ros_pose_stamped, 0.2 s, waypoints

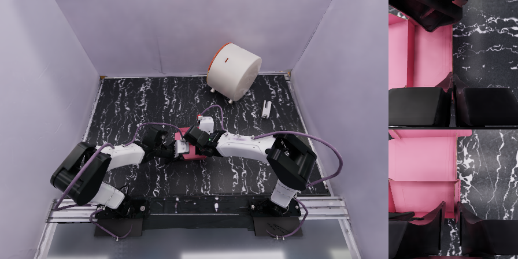R 254 -21 49, 59 6 -80, 5 -100 -3, 23. L 210 71 28, 5 -81 -58, -100 -5 -3, 1. Camera -127 16 856, 51 0 -86, -1 -100 0
right_pose: {position: {x: 0.2542, y: -0.0215, z: 0.0489}, orientation: {x: -0.950, y: -0.021, z: -0.312, w: 0.022}}
right_gripper: {position: 0.0229}
left_pose: {position: {x: 0.2096, y: 0.0706, z: 0.0279}, orientation: {x: 0.638, y: -0.620, z: 0.339, w: 0.305}}
left_gripper: {position: 0.0012}

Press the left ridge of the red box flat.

right_pose: {position: {x: 0.2582, y: -0.0114, z: 0.0465}, orientation: {x: -0.947, y: -0.006, z: -0.320, w: 0.038}}
right_gripper: {position: 0.0220}
left_pose: {position: {x: 0.2096, y: 0.0707, z: 0.0279}, orientation: {x: 0.639, y: -0.620, z: 0.339, w: 0.305}}
left_gripper: {position: 0.0000}
